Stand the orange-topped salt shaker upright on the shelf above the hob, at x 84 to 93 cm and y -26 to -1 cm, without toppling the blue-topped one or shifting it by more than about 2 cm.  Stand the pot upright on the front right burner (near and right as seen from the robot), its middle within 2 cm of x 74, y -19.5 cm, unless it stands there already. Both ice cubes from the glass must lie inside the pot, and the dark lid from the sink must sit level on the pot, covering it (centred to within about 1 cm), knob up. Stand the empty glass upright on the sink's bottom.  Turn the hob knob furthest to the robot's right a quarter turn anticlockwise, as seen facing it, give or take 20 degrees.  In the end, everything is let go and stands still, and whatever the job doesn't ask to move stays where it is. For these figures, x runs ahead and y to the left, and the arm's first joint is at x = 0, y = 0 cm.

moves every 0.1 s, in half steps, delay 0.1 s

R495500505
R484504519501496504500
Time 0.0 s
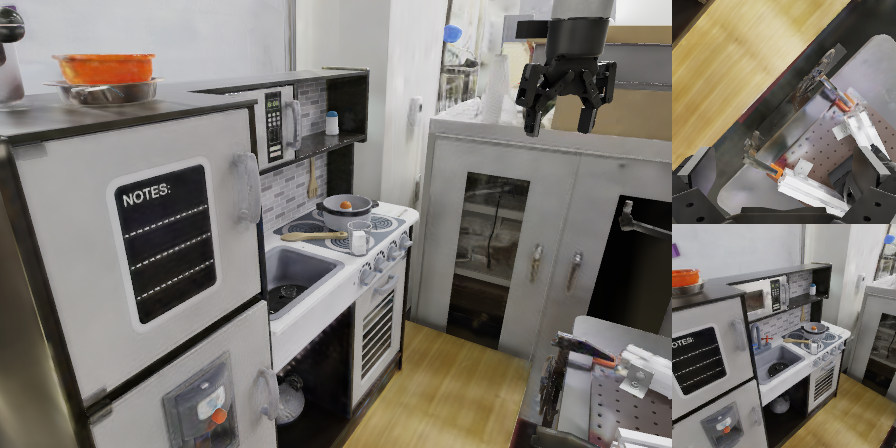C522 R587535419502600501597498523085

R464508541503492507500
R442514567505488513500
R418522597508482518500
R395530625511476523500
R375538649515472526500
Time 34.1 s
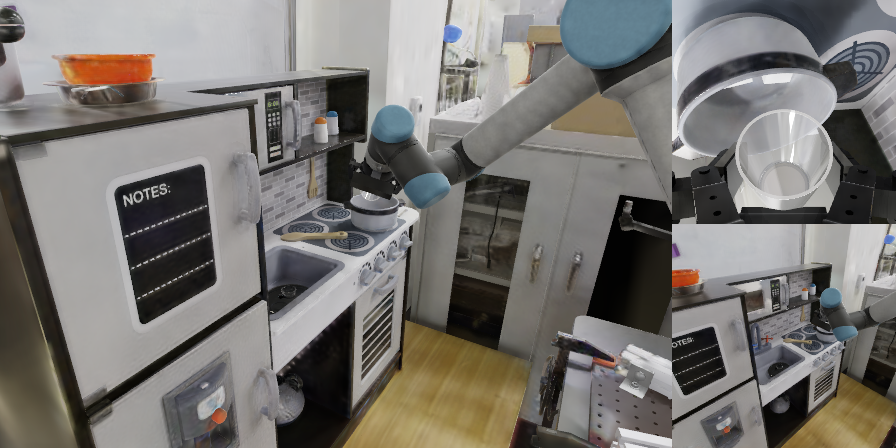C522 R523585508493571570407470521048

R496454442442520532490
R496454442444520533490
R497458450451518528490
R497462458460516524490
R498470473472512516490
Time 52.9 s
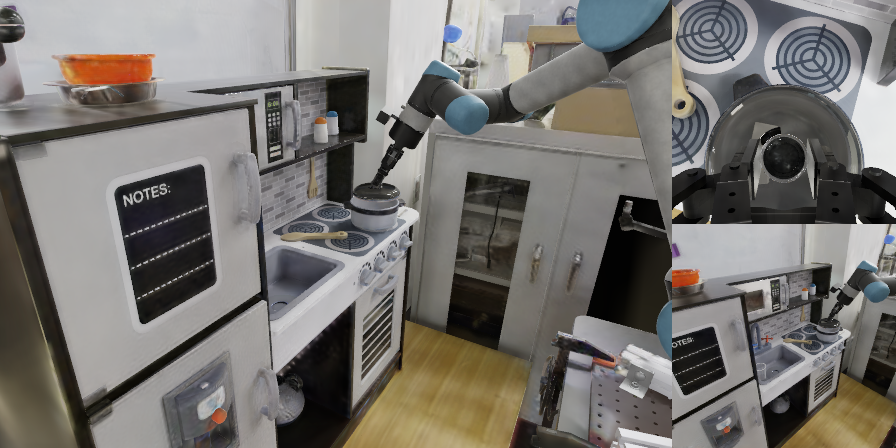C522 R526583515455588511524500597029

R493498492
R495498493
R499500496
hold
hold
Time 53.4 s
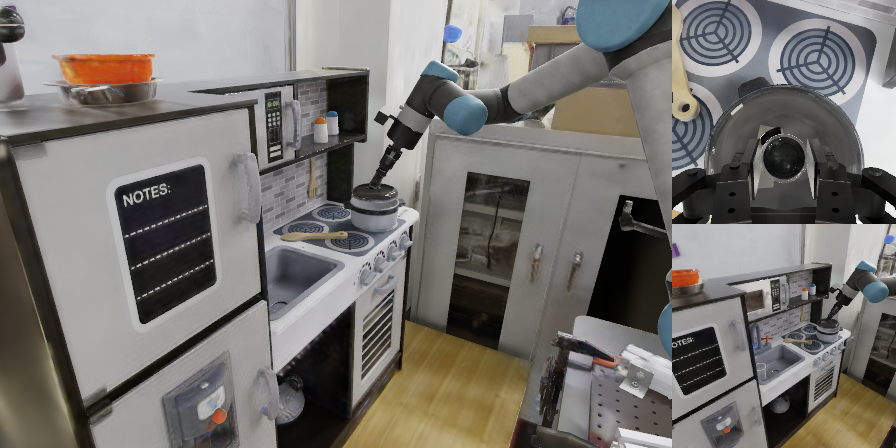C522 R525583514455588511523500597029

hold
R502496500
R502496502
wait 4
R500506502
R500514502
R498522502
R498530502
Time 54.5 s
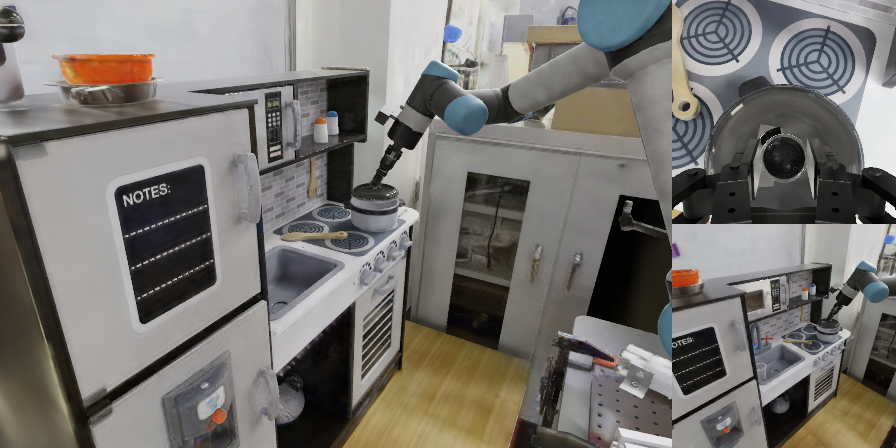C522 R525583514455588511523500597029

R500534500
R500534498
R500530498
R500524498
R500520498498500500517
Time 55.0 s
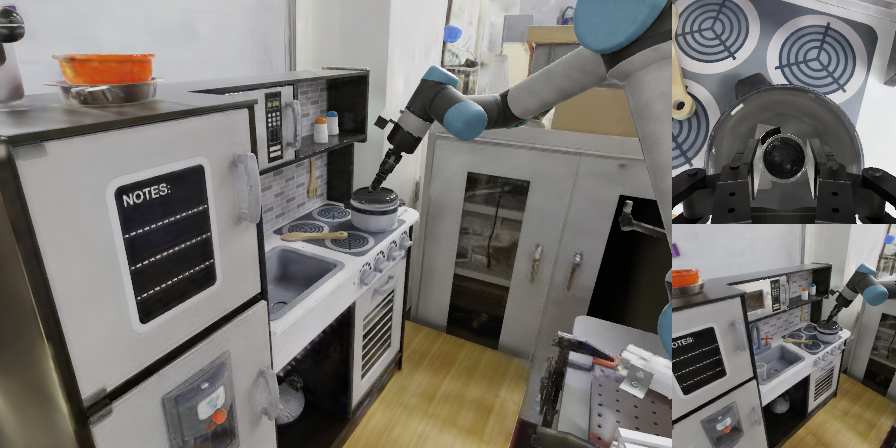C522 R525586515454588512524499597029

R500516498498500500517
R500514498498500500517
R500512498498500500517
R507492497498500502514
R513470495
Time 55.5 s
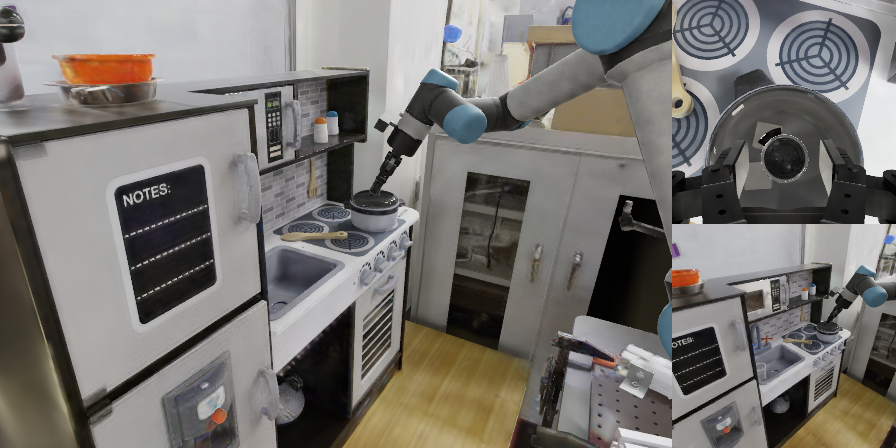C522 R525587514454588511524500597046

R526456491492510508500
R536446485486520515500
R543444483481530522500
R547444480477536530500
R550446478474540533478
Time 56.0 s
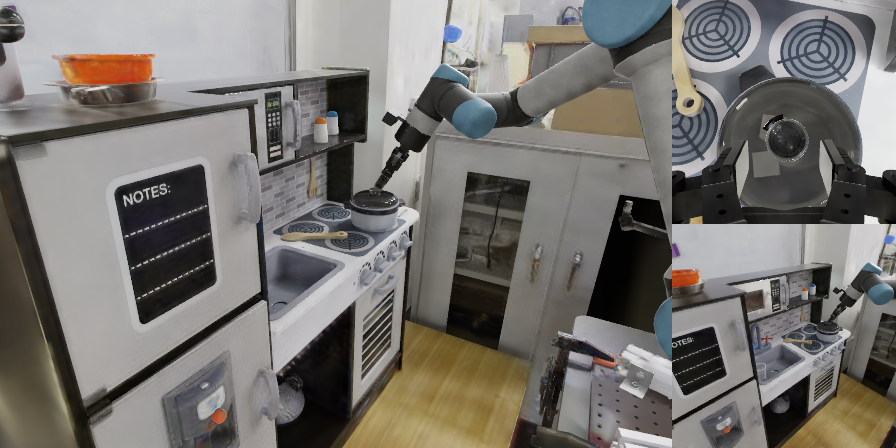C522 R530583513450586509531508595046

R550448478474542535478
R550448476472542535478
R550448476472542535490
R552448477472544535491
R552448479472544535500
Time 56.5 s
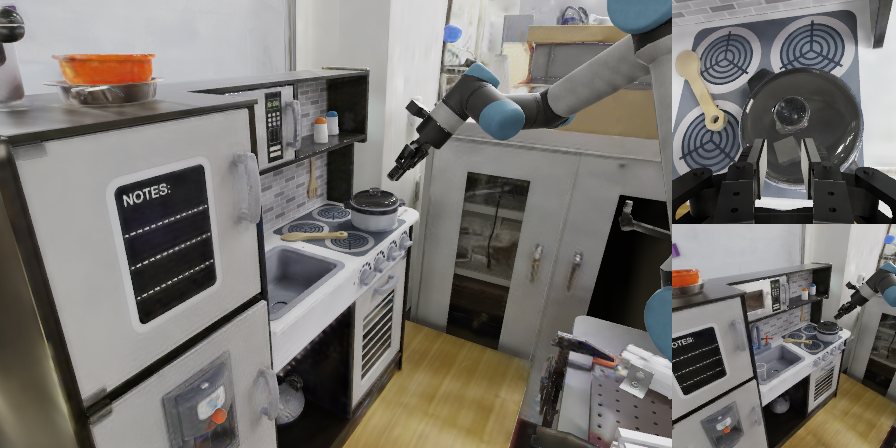C522 R538577509437577510548529583024

R552448479472544535500
R552448479472544535500
R550450478472542533500
R550452478474542533500
R543456483478536528500
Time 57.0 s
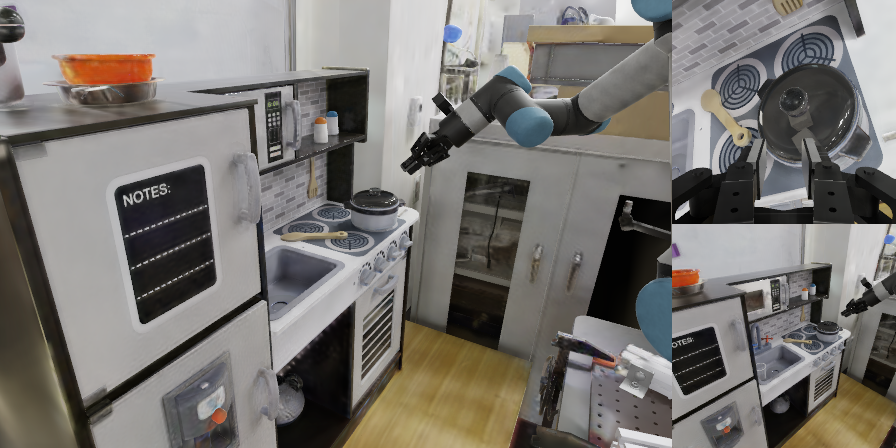C522 R545571506427567514558550565024

R536462485482530525500
R525470489488520518500
R514478493494512511500
R507482495497506505500
R503486497
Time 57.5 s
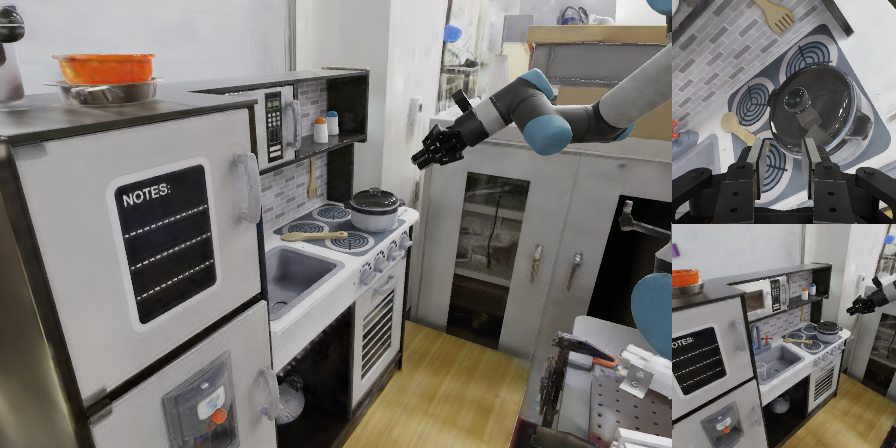C522 R550567505423561518560560553024

R502488498
R500488498
R500490500
R500494500
hold
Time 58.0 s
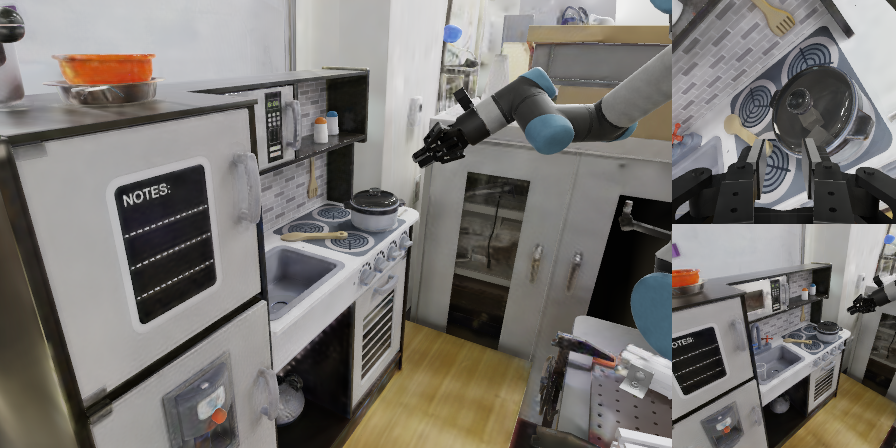C522 R550566504423560519560560553024

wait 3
R500504502
R500512508498504502500
R501524516495508505500
R502542527492516507500
R503562535490522510500
R505580542487526514500
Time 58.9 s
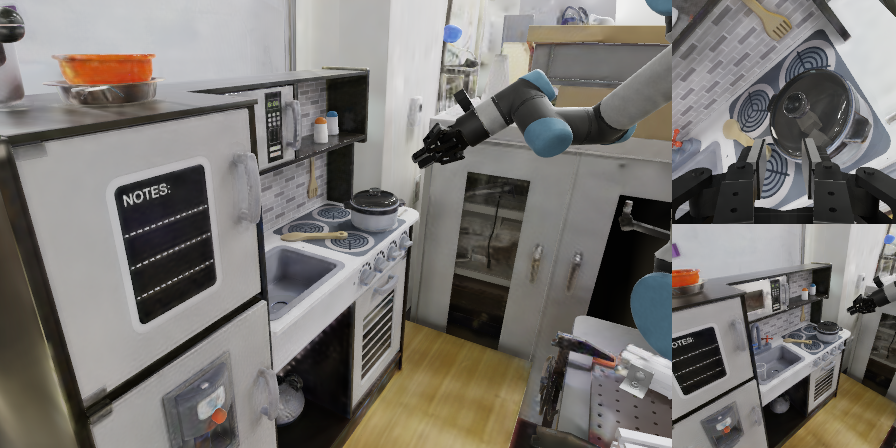C522 R550568507422559521561562549024

R507596544484532517500
R509610543481534520500
R512620539479538522500
R513626534476540525500
R515630524474540527500
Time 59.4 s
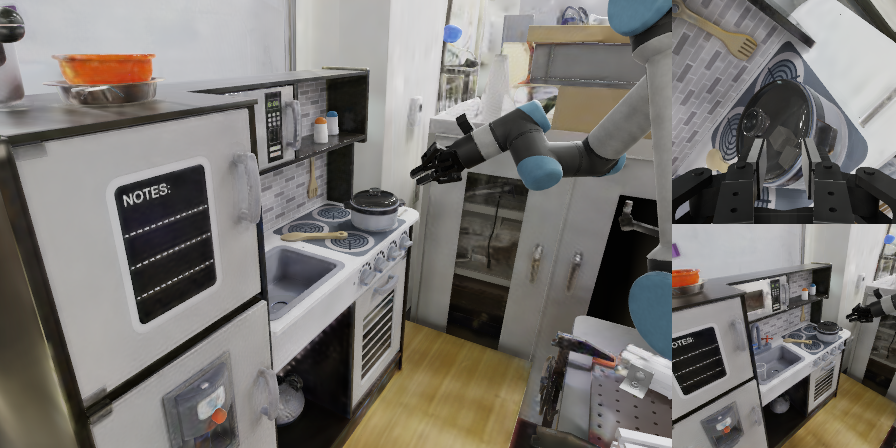C522 R551583513421554530561572533024

R517632514473540531500
R520630502472540533500
R521626490474538533500
R523620478474536533500
R523612468474534533500
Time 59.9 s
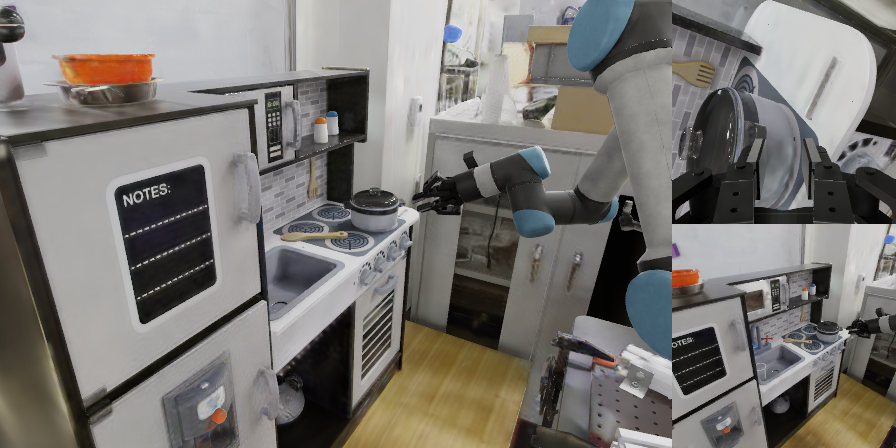C522 R553601515420545540553584511024

R523604462477530532500
R522592458477528532500
R518580457480524528500
R515568458482520525500
R512554462486516519500
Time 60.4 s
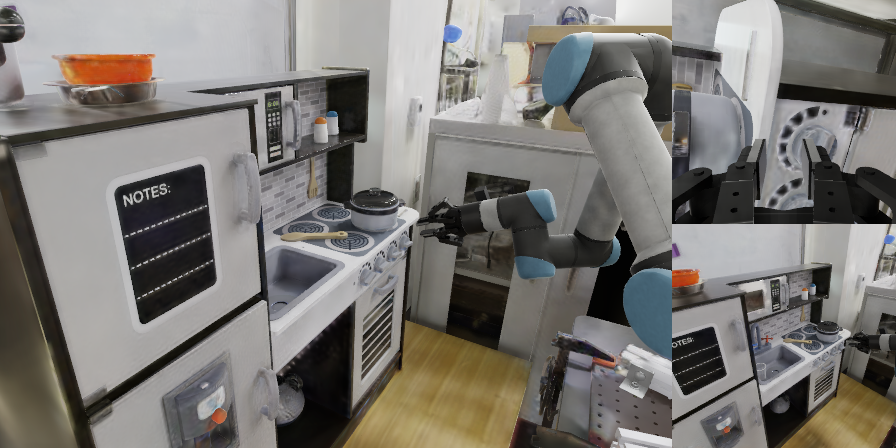C522 R557614510420537547539592494024

R511540470491510514500
R507528479494506509500
R505518487495504505500
R502514492
R501510494
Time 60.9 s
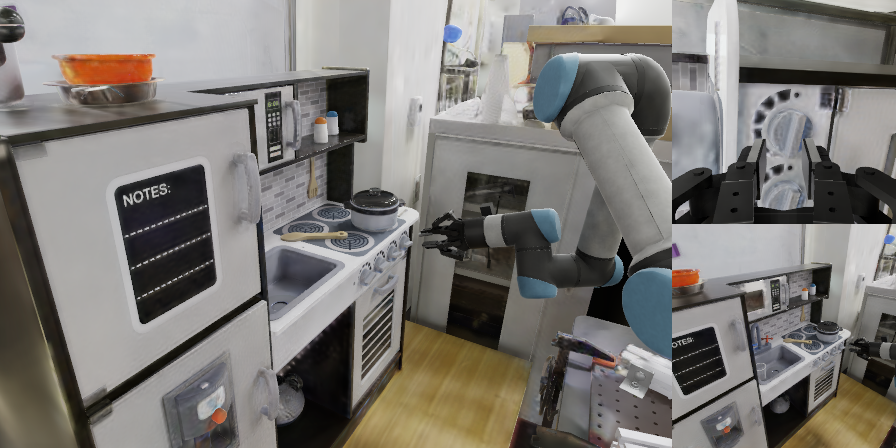C522 R558618507420534549533594489024

R501508496
R501506496
R501504496
hold
hold
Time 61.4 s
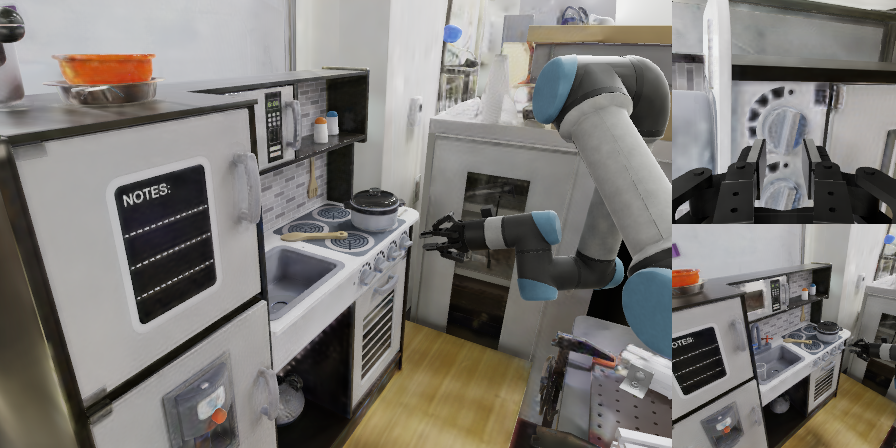C522 R558619506420535549533594488024

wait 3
R497502503503500507500
R495506505503500513500
R488514510507502526500
R485520513508502539500
R481524514508502547500
R478528516509502553500
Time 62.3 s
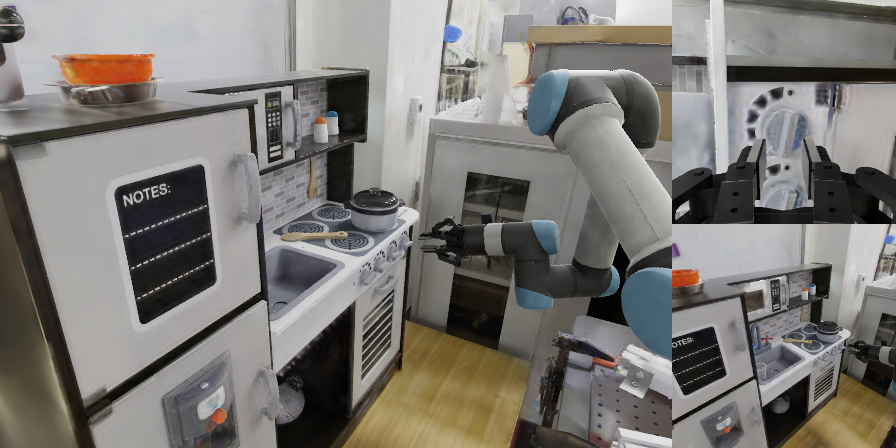C522 R556621508417524551522597490024

R479526514508502549500
R479524512509502543500
R477518511505500532500
R475512511506500522500
R473508512503500513500
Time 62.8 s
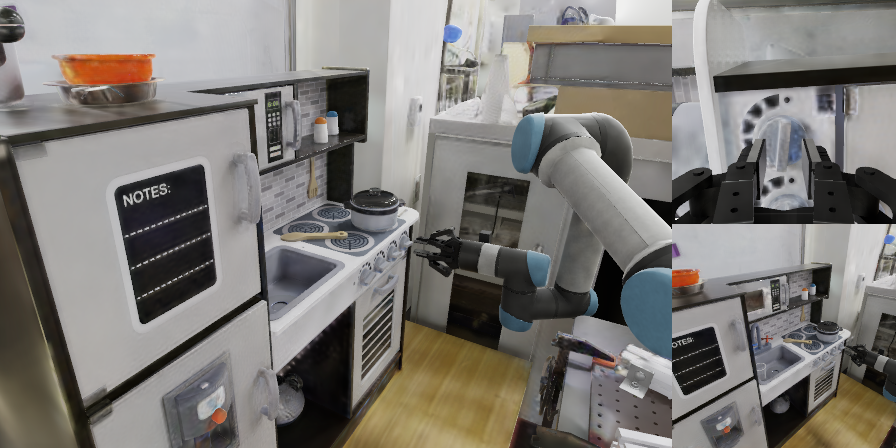C522 R553624510415503553500600493024

R472504514503500507500
R477502511527500488500
R484500509556498469500
R489500504587498447500
R493500503611498432500
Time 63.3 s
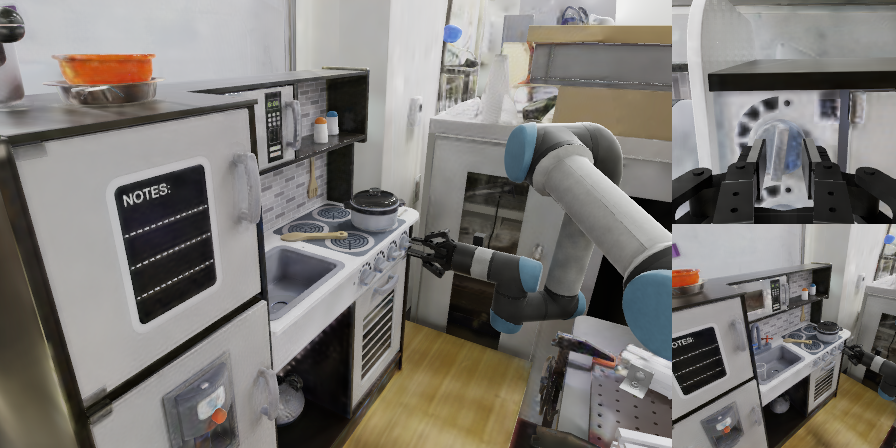C522 R551625512415500553505600507024

R496500501625500423500
R496500499635500417500
R496500499639500416500
R496500499642500414500
R496500499642500412500
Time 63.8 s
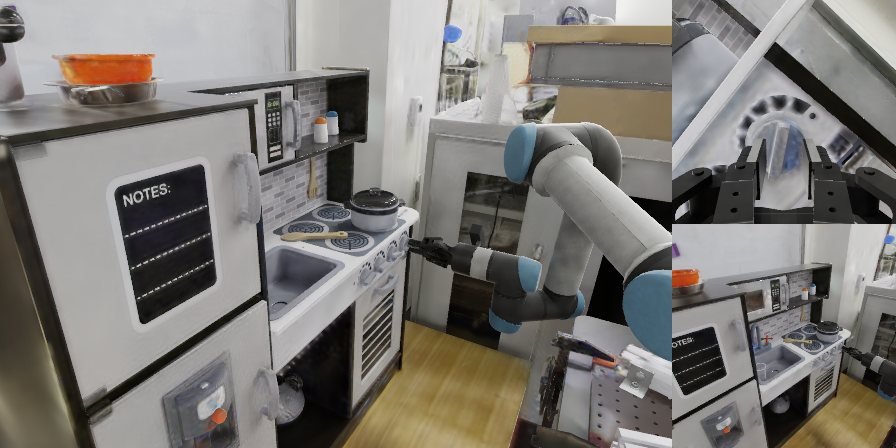C522 R550625512415500553541564565024

R498500500642500412500
R498500500628500421500
R498500500614498429500
R505500495580498450500
R512500490552498466500
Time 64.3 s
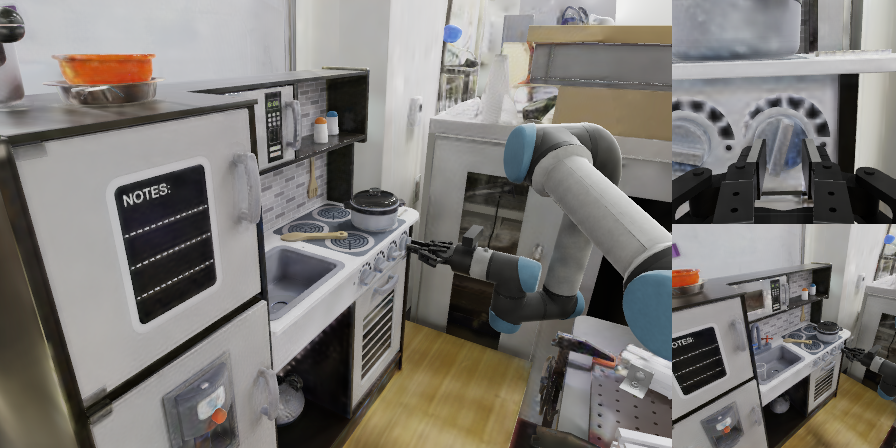C522 R550625512415500553552491585024

R522496484527500479540
R529492482511500486540
R538476476499500484540
R545462471492500480540
R557448463486500472540
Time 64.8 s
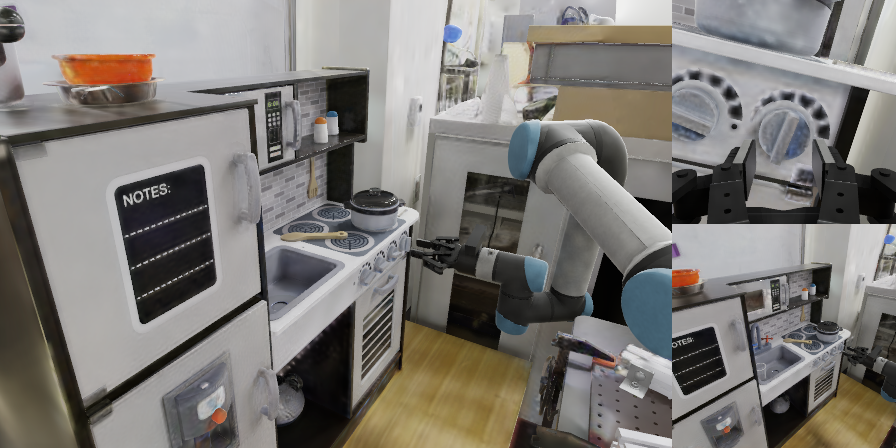C522 R554625509415504553550477583052

R565436457481498467533
R560438458480498469521
R554444461482498471521
R537460471486498481511
R525472481492500488500
